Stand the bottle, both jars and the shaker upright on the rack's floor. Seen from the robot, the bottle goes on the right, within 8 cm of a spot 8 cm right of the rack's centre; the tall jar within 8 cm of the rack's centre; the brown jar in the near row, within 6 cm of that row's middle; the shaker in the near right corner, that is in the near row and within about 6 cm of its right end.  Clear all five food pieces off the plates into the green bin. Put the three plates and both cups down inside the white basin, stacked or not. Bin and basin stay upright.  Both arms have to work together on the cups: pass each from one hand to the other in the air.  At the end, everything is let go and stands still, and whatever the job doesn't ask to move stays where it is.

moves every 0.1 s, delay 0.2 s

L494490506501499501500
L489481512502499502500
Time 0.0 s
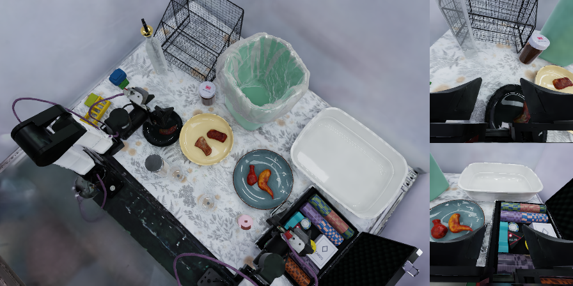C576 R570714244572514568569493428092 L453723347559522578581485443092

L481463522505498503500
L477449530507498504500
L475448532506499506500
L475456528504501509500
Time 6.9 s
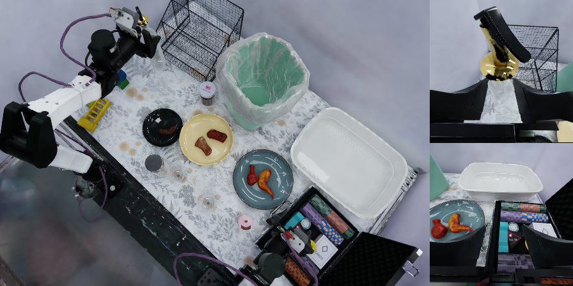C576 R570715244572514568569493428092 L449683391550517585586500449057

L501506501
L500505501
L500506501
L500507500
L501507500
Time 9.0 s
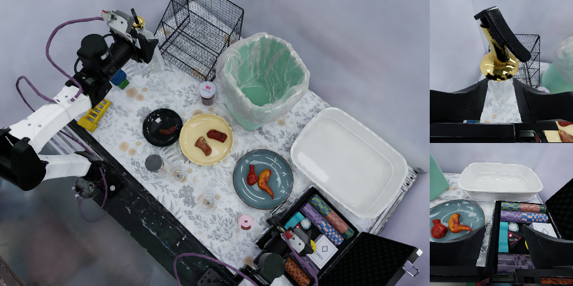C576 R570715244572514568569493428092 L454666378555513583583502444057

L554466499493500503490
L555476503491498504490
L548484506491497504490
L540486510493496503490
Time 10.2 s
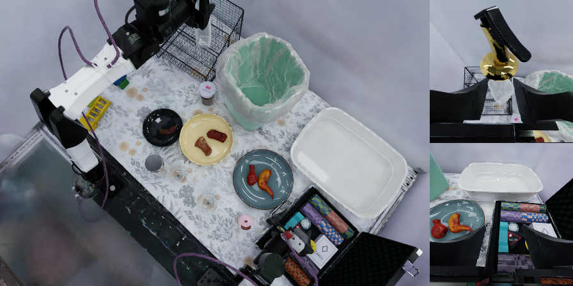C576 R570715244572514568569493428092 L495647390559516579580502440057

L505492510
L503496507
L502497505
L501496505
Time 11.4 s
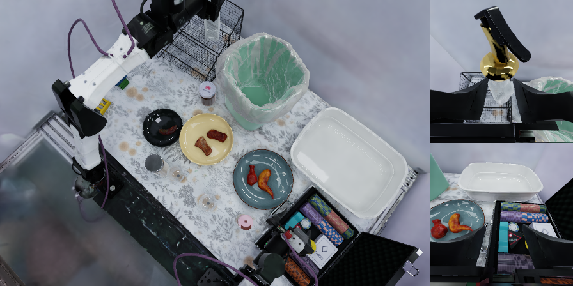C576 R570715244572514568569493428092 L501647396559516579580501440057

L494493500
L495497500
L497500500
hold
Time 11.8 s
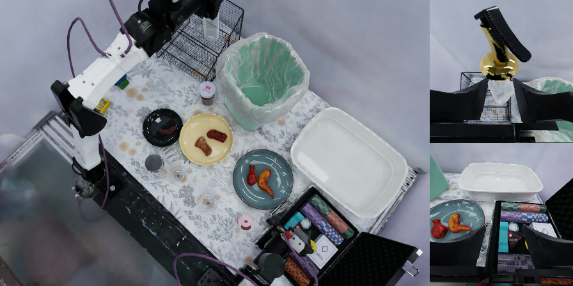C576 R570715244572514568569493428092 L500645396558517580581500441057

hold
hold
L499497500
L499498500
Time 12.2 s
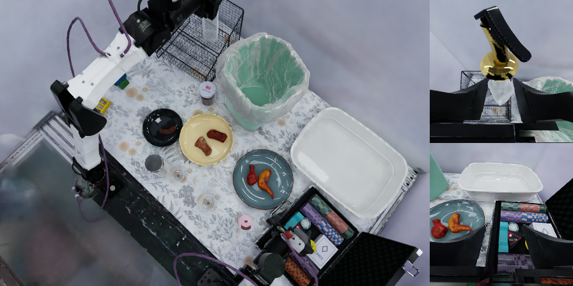C576 R570715244572514568569493428092 L500646396558518579581500441057

L500498500
L500497500
L500497500
L500498500
L500502499
L500507497
L501514498
L501519498
L500514497
L501504498504501497490
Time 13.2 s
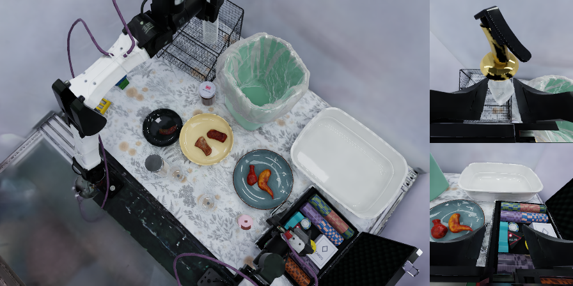C576 R570715244572514568569493428092 L500654397557522579581501442057

L501500499506501496490
L501504499505501496490
L500520498503501498490
L499531497
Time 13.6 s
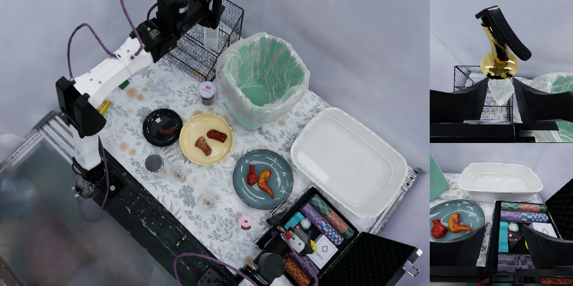C576 R570715244572514568569493428092 L501659398557520580581500442057

L499518496503501498490
L499515496504501497490
L499511496505501496490
L499510496505501496490
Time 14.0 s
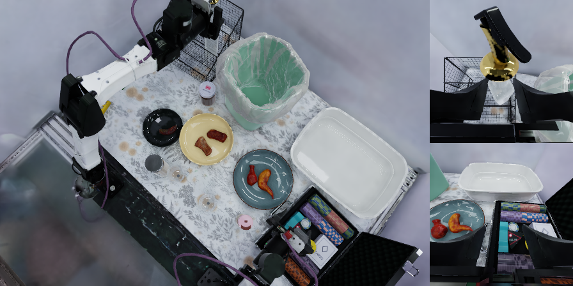C576 R570715244572514568569493428092 L501672398557523579581501442057

L499510495504501497490
L500504496505501496490
L500504496505501496490
L500506496504501497490
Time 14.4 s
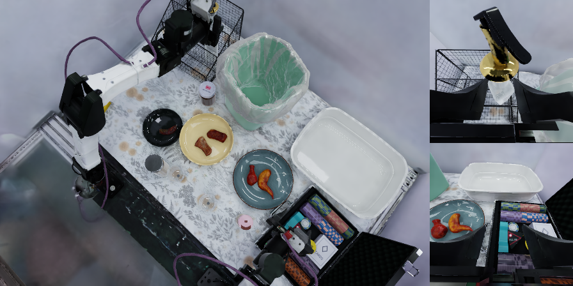C576 R570715244572514568569493428092 L501680398557522579581500442057

L500504497504501497490
L501500497504501498490
L501501497503501498490
L501504497503501499490
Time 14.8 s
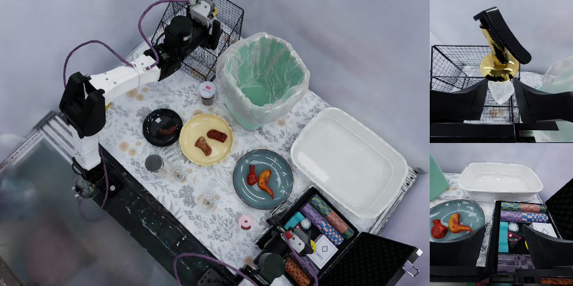C576 R570715244572514568569493428092 L501683398557520580581500442057

L501506497
L500509497
L501511497
L501511497
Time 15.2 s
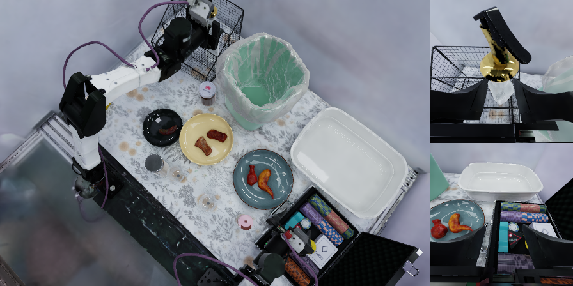C576 R570715244572514568569493428092 L501683398557518580581500442057

L501511497
L501510497
L501509497
L501509497
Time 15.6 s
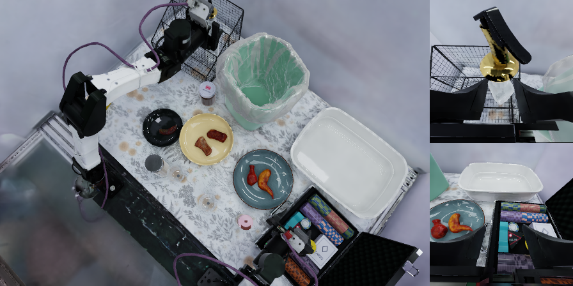C576 R570715244572514568569493428092 L501684398557517580581500442057

L501510497
L501508497
L501505498
L502502499
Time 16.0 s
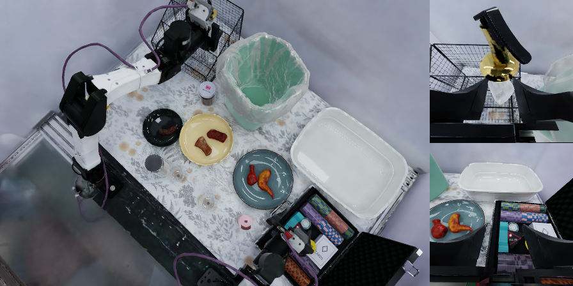C576 R570715244572514568569493428092 L500685398557517580581500442057

L501502499
L501502499
L501502500
L500502500
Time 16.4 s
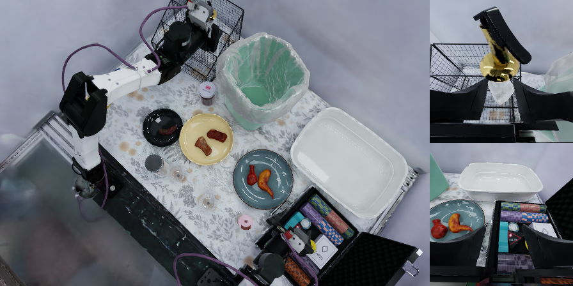C576 R570715244572514568569493428092 L500685398557517580581501442057

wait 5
L500502500499500500515
L500502500499500500515
L500501500499500500514
L500505499
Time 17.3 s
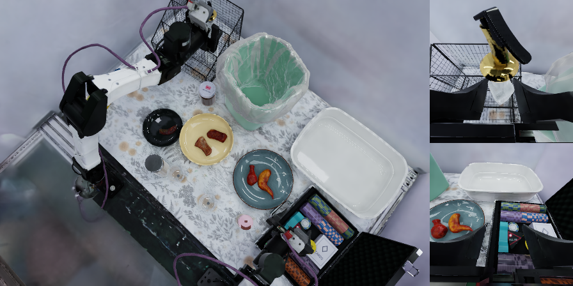C576 R570715244572514568569493428092 L500684398557515580581501442070

L499508498497500502500
L499508498497500502500
L499508499497500502500
L495503494497500502500
L492496489497500502500
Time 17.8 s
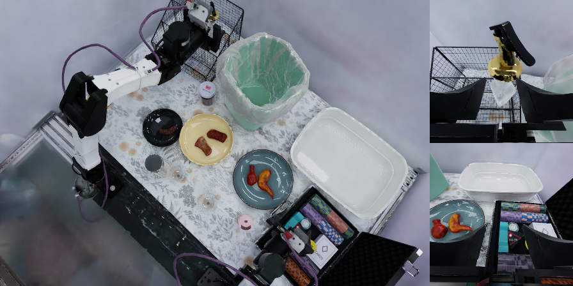C576 R570715244572514568569493428092 L501684398558514581581500442071

L485488479
L477480469
L475474467
L476470463
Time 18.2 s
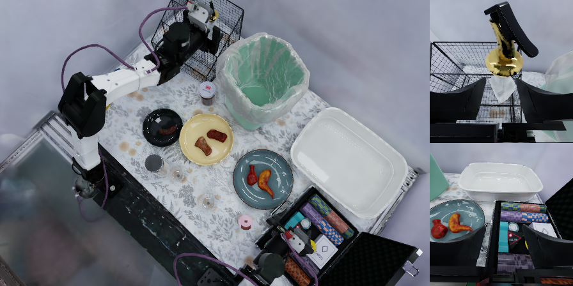C576 R570715244572514568569493428092 L497686395557519580581501442071

L477474461501501498500
L478485460
L479493457499505500500
L481498455499507500500
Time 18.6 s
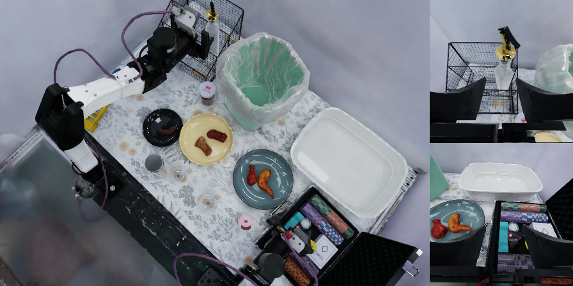C576 R570715244572514568569493428092 L490677385558517580581501441071

L481504451499509501500
L488502460499509500500
L491501459500510500500
L490502458500511500500
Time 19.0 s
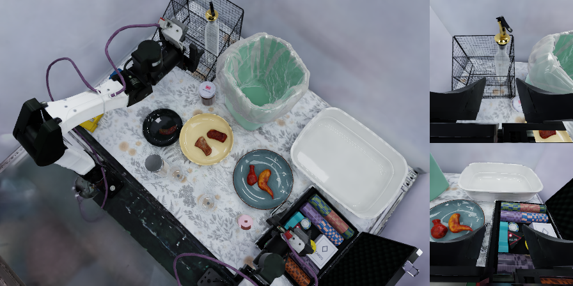C576 R570715244572514568569493428092 L483677373561518577578501438071

L486508451499513501500
L490505459500512501500
L490503458500512501506
L490506457500512502506
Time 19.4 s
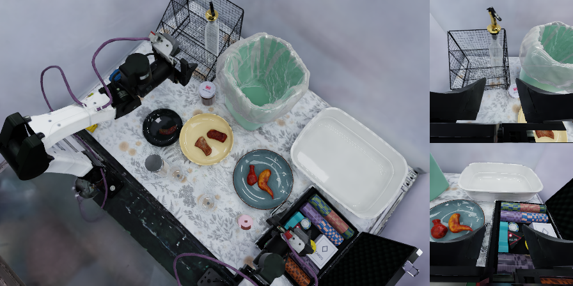C576 R570715244572514568569493428092 L479677362568518572573500431071

L487513450499514503505
L489512458499512503500
L489511458499512503500
L489514457499512504500
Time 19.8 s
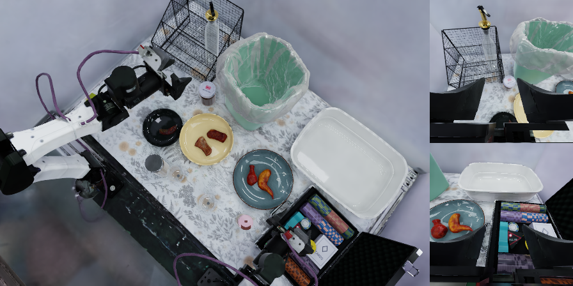C576 R570715244572514568569493428092 L475676350574517565566500425077

L486519451498513505500
L488517459499511504500
L488515459499512504500
L487518458498512505500
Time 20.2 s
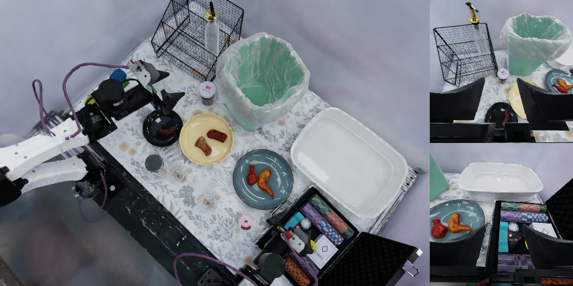C576 R570715244572514568569493428092 L471676339580516558559500419077

L485522452498513506500
L488520459498511505500
L487521460498511506506
L487524460497511507506
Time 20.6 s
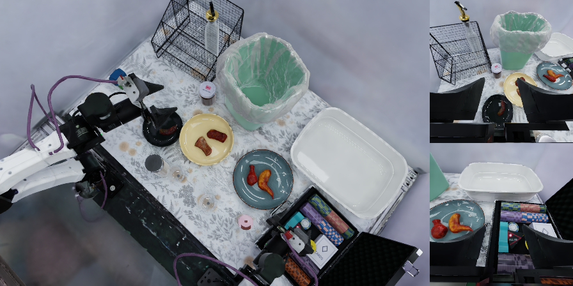C576 R570715244572514568569493428092 L467676327585515550551500414077

L484526454497513507500
L487524461497511506500
L486524461497511507500
L486527461497511508500
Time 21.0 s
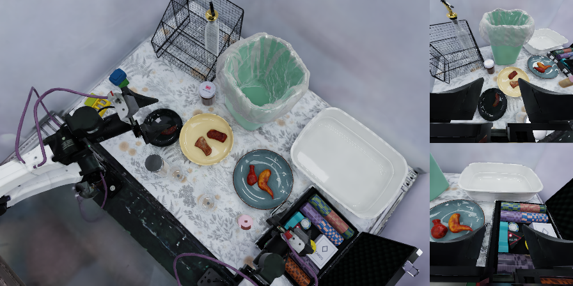C576 R570715244572514568569493428092 L462676315590515542542500409083

L484529455497512508500
L486529465497509508500
L484527467497507508500
L484527469497506508500
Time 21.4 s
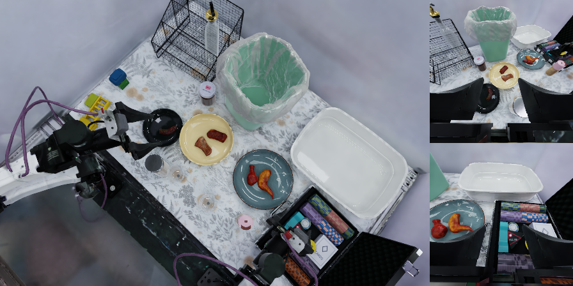C576 R570715244572514568569493428092 L458677302595514529530501404083

L484530466497507509500
L485527471497505508500
L490532484497501508505
L495536494498498508505
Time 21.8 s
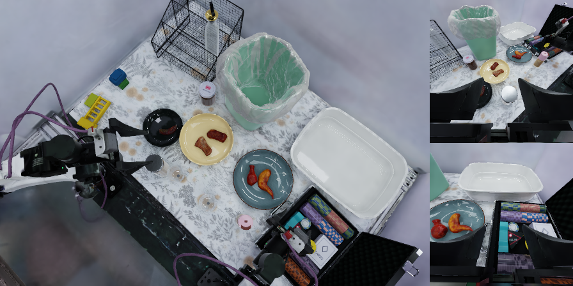C576 R570715244572514568569493428092 L454679290597515518518501402083

L497537499498496507500
L499532499499497505500
L499525498499498504500
L500521499499498503500
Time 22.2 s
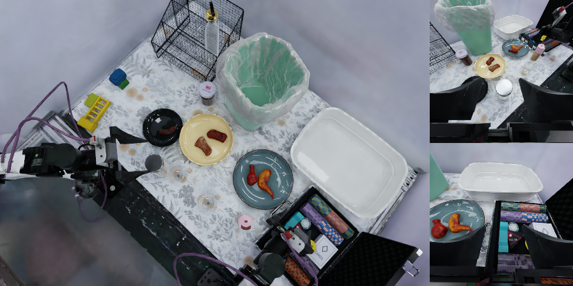C576 R570715244572514568569493428092 L453686287597520517517501401087

L500519499499498503500
L501519498
L501519497499500502500
L501517498
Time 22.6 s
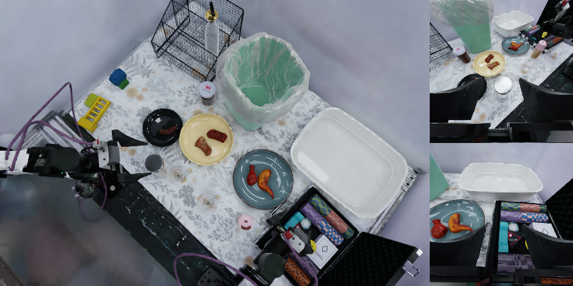C576 R570715244572514568569493428092 L453689286596521517517501401087

L501513499
L502509499
L502508499
L502508500
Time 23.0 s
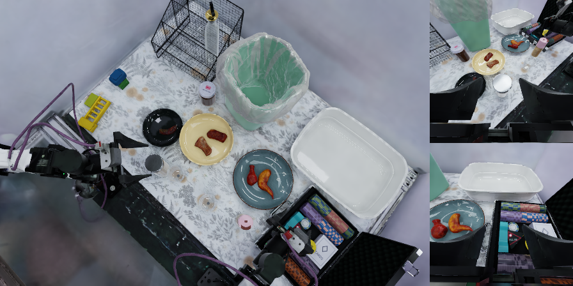C576 R570715244572514568569493428092 L452691286596521517517501401087

L502508500
L502507499
L502503499
L501500500
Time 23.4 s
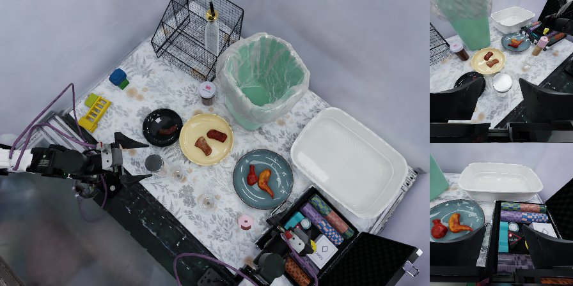C576 R570715244572514568569493428092 L453693286596523517517501402087

hold
hold
hold
hold
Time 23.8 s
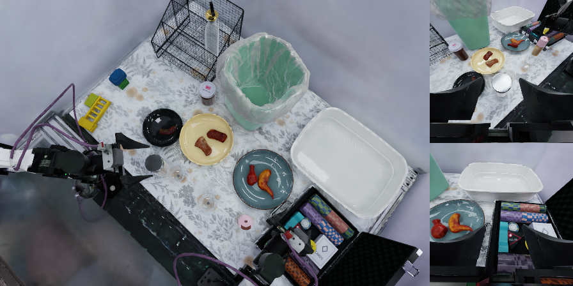C576 R570715244572514568569493428092 L453693285596522517517500401087

hold
L504514500
L508527500
L509534501
L508528501
L507513501499500496500
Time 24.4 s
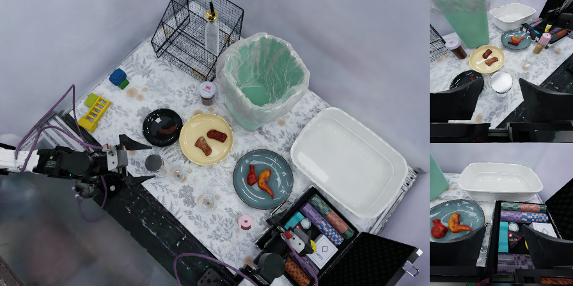C576 R570715244572514568569493428092 L454702285595526517517501401087

L506506500499500495500
L504501500500500496500
L503500500500500497500
L502497500
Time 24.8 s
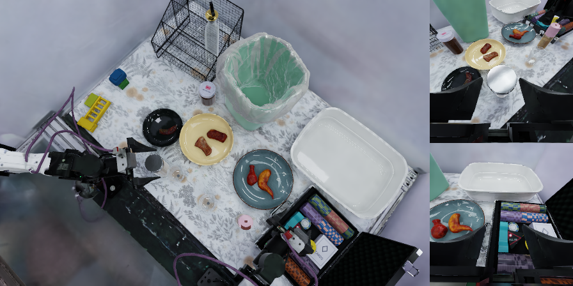C576 R570715244572514568569493428092 L456708286595525517518500402087

L501497500
L500497500
hold
hold
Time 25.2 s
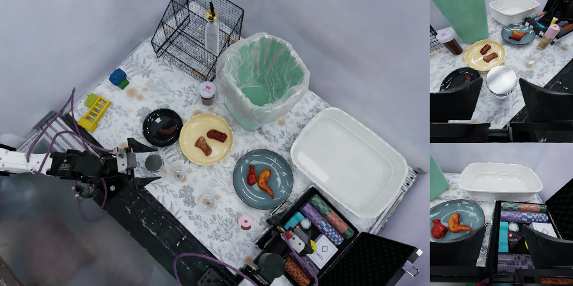C576 R570715244572514568569493428092 L456708286596524517518500402087

hold
L500499500500500499460
L500499500500500499460
L500500500500500500460
L500501500500500500480
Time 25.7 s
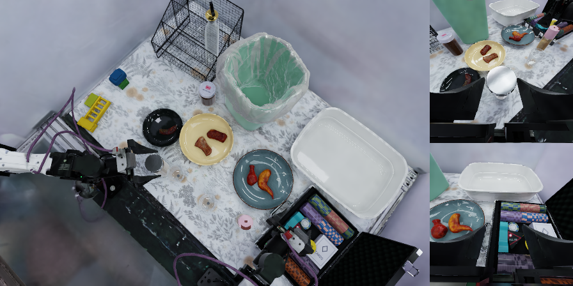C576 R570715244572514568569493428092 L456707286596522517518500402057

L500501500500500500480
L500501500500500500480
L500490500
L500479500
L498462509500498500490
L497446518500496500490
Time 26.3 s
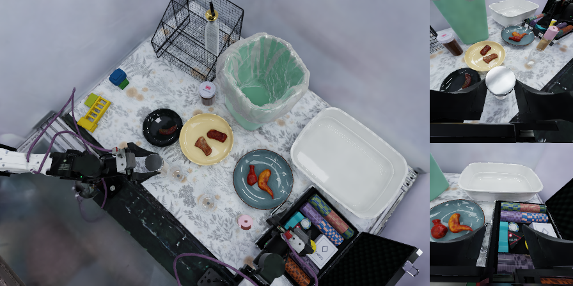C576 R570715244572514568569493428092 L456707286596523517518500402057

L495444531500493497490
L494454535501493497490
L493469533502496500490
L496480519502501501490
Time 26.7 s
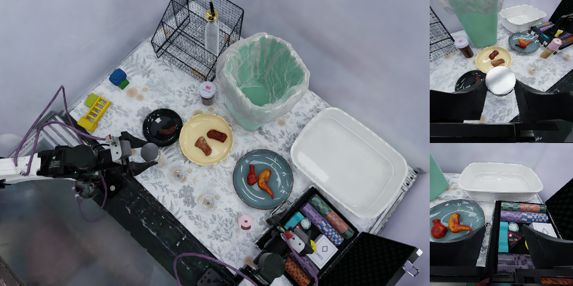C576 R570715244572514568569493428092 L454693296593522530531498405057

L499475518502502500490
L501470520503502498490
L501464528503500498490
L501465525504499497490
